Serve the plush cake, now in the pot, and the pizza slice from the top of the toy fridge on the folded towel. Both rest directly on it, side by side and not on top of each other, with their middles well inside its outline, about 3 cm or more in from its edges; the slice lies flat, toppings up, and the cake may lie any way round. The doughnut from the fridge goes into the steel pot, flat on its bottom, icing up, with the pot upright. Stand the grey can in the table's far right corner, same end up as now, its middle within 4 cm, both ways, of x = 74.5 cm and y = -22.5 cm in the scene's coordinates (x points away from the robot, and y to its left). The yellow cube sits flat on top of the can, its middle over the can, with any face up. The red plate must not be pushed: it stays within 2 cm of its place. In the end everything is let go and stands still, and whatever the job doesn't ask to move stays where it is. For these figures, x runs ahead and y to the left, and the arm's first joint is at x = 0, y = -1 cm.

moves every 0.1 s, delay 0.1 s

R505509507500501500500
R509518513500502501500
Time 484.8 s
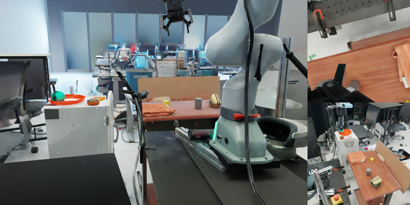C514 R530490537517598489402518510087e570422436

R518535527501505502500
R526549538502507502500
R532560546502509503500
R535566549502511503500
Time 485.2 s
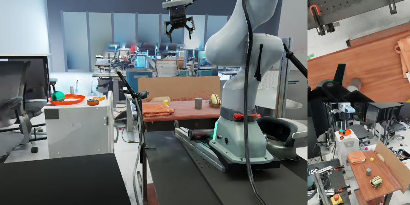C514 R535499544514599490402515515087e570422439

R535568551502512503500
R534568551503513503500
R533567551503514503500
R532567551504515503500
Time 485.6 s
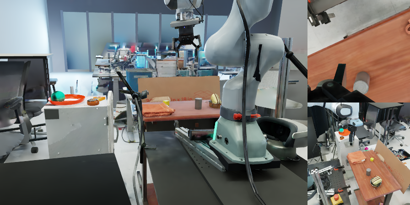C514 R545519558509599492404510527087e570421451

R533567551504515503500
R533567552504515503500
R533568552504514503500
R533568553504513502500
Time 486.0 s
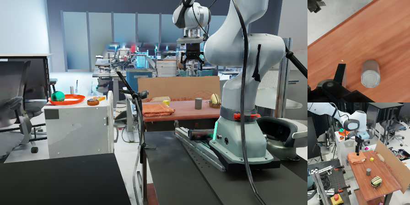C514 R555539571503600495409505541087e572423467

R531568552503512502500
R528568552503511501500
R521561543502509501500
R515555535502507500500
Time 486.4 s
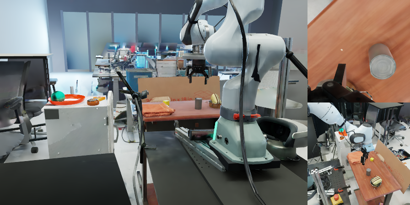C514 R564558583500600498414501551087e575429483

R508536525501504500500
R504518518
R503505514
R503499512
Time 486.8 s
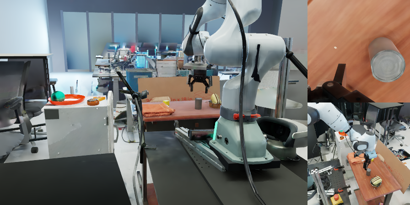C514 R567570588499600498416500555087e577435493

R504498509
R504500508
R503501506
R503502504
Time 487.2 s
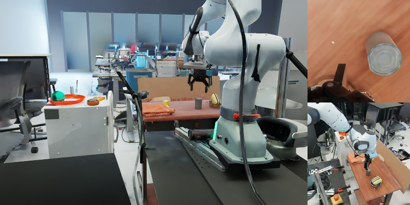C514 R567569589499600500416500555087e577435494

R502502502
R501502501
hold
hold
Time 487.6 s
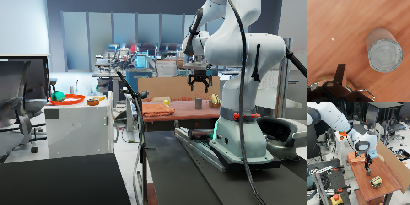C514 R568570590500600500417500555087e577435495

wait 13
R500509500
R500520502
R499532503
R499542504
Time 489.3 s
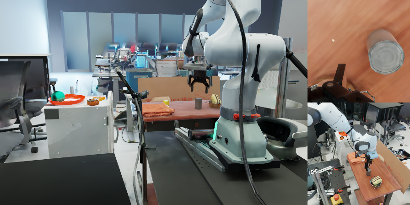C514 R568572590500600499417501555087e577436496

R499543505
R500541504
R500528505
R499516506
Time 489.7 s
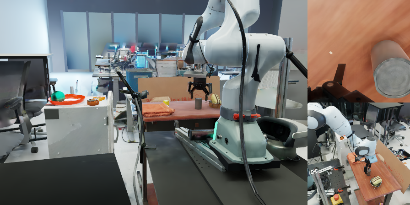C514 R568582589500600497417501555087e577440501

R499507507
R499503508
R499502506
R499503503
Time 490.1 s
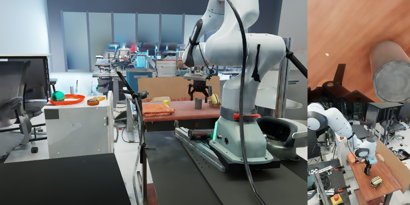C514 R568585590500600499417501555087e577442503

R500503501501501500460
R500502500500501500460
R501501500500500500460
R500500500500500500460
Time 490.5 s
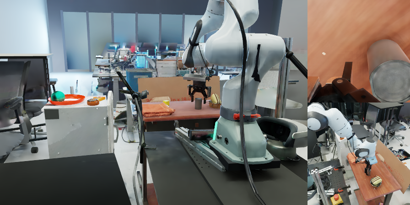C514 R567585590500600500417500556071e577442503

R500499500500500500460
R500499500500500500460
R500499500500500500460
R500500499500500500460
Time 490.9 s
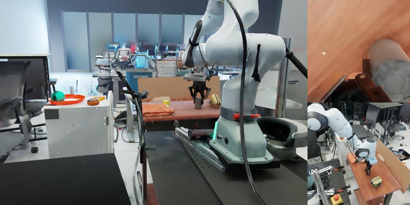C514 R568585590500600500417500556042e577442503

R500500499500500500460
R500487499500499500460
R500475499
R502451502500497500490
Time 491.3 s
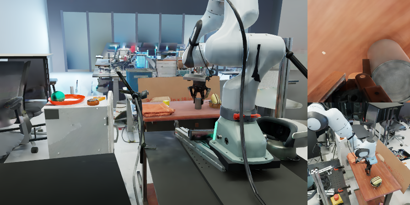C514 R568585591500600500417500556042e577442503

R504431502499494500490
R510422510498491500490
R514422517498490501490
R524442532498489502490
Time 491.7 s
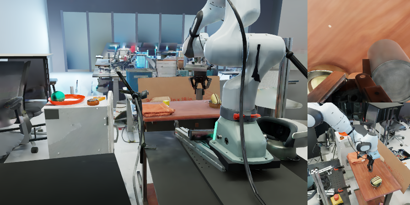C514 R570568595502600501414501552042e577437497

R531464544498488503490
R537488557497487504490
R539504566496486504490
R542514573496485504490
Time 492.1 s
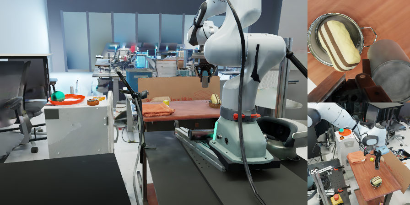C514 R581555608504600502409502542042e580438498

R545518576497485504490
R549520571497485504490
R554521565498486503490
R548534554498487503490
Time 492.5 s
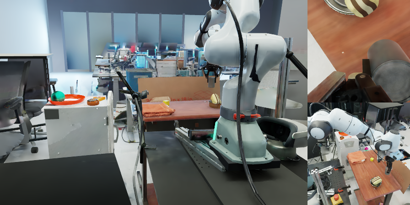C514 R596559626503600501405502530042e586453512

R541546545498488503490
R526555532499489502490
R515559523499491502490
R506546515500493502490
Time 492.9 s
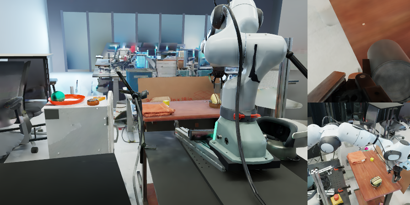C514 R608573636502600499402502521042e591472522

R503531513501495502490
R501517509502496502490
R500509506502497501490
R500502505502497501490
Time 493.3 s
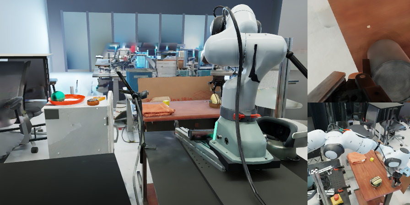C514 R609585638501600498402501518042e592481525

R500499504501497501490
R500499504
R499499503
R499499503
R499499503
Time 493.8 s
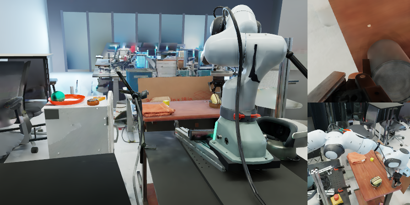C514 R609585638501600499401502517042e592482525

R499499503501499502526
R499498503501499502526
R499499503501500502526
R499499502501500502519
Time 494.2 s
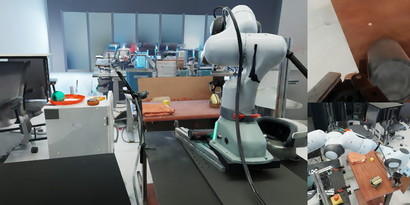C514 R609585638501600499401502515053e592482525

R499499501500500502511
hold
hold
hold
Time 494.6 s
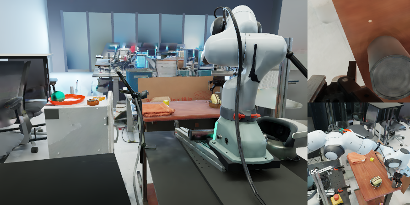C514 R609585639500600500401500515068e593483525

R498500499
R499500499
hold
R500500498
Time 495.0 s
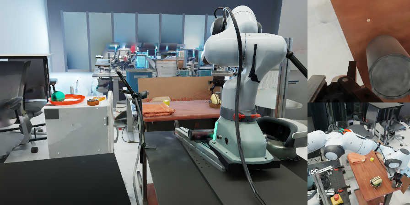C514 R609585639500600500401500515068e593483525

R500499498
hold
hold
hold
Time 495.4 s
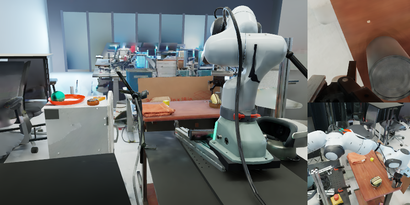C514 R609585639499600499401500515068e593483525

R500487499
R500473500
R497449498500503499519
R494428496500505499519
R480418490500509499517
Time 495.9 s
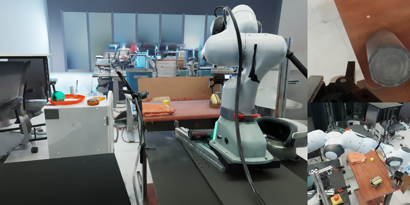C514 R609578640499600500401499515075e592480525

R468418484499512499508
R447438474499514499500
R432458466498515499500
R422481459498517499500
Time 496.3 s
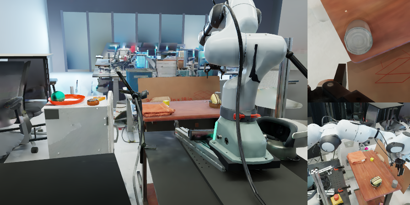C514 R599555640499600501403498525087e588468521

R418494456498518498500
R418502455499519498500
R420504456500520498500
R422504456500521498500
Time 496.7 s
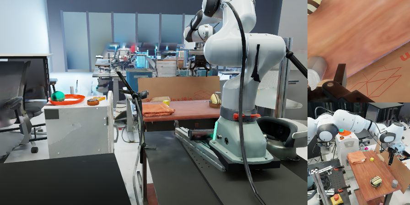C514 R572552632499600499408499539087e579457516

R423503457501521498500
R424503458501521498500
R424505459502520498500
R429516462502519499500
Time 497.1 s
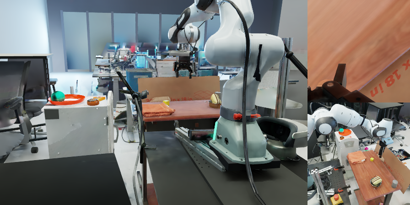C514 R545554623499600498417500555087e569452512

R435527464502518499500
R452547471501517499500
R466562477501515499500
R485566487502513498500
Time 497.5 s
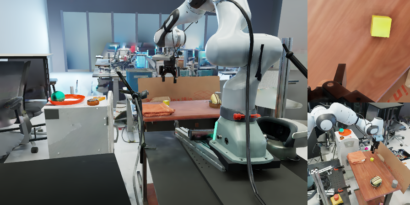C514 R522562614499600498426500567087e561452510

R498564494502511498500
R505542498502507498500
R508522500502505498500
R507506501503503498500
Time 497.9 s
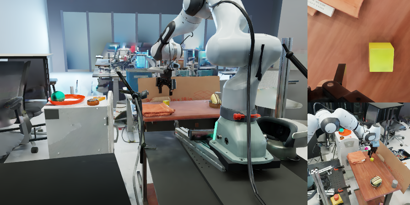C514 R518579611498600497432501573087e558458514

R506498502503503498500
R505498501503503498500
R505498500503503498500
R505499499502502498500
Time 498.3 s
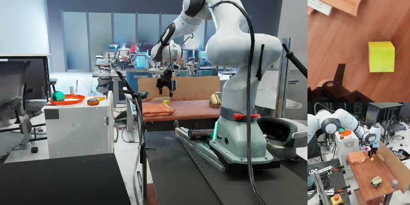C514 R519580612498600498433500574087e558458515

R505499497
R504499495
R503499495
R502499496
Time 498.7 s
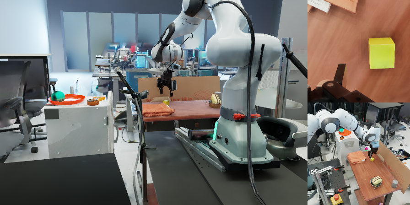C514 R519580612500600499434500575087e557458514

R501499498
hold
hold
hold
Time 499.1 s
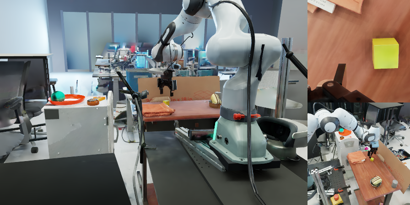C514 R520579611500600499434500575087e557457514

hold
R499509502500499500500
R498517503500498500500
R498527504500497500500
R497534505500497500500
R498535503500497500500
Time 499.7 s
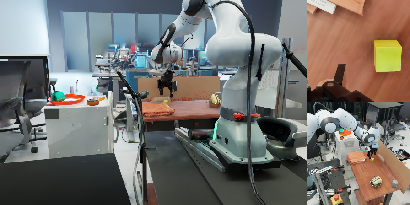C514 R520582611500600500433501574087e557458514

R499532502
R499522504
R498513505
R498506505
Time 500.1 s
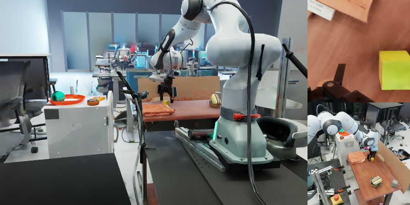C514 R520590610501600499433501574087e557462516

R498504506
R498503506
R498503505
R498503505500498501460
R498503505500499501460
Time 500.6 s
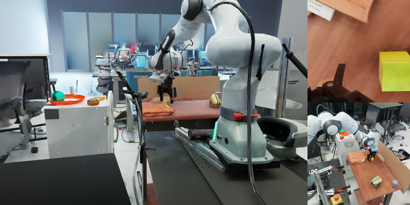C514 R520591610501600500432501573086e556462517

R498503504500499501460
R499503503500500501460
R499502502500500501460
R499500501500500500460
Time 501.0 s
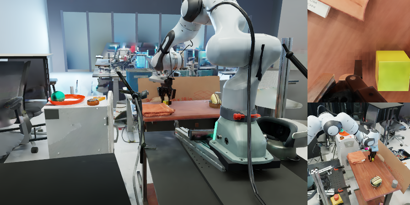C514 R520592611501600500431500573052e556463517

R499499500500501500460
R500499499500501500461
R500499498499501500470
R500499498499501500471
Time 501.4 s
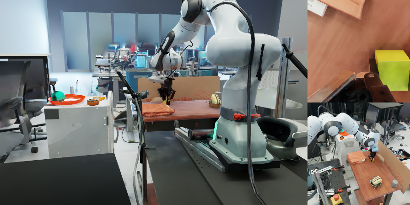C514 R520592612500600500431500572029e556464517

R500499498499501500471
hold
hold
hold
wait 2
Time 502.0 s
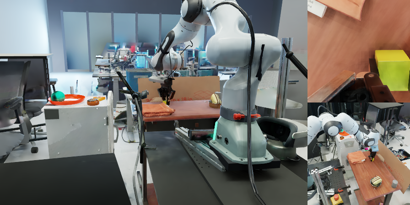C514 R520592612500600500431500573029e556464517

hold
hold
hold
hold
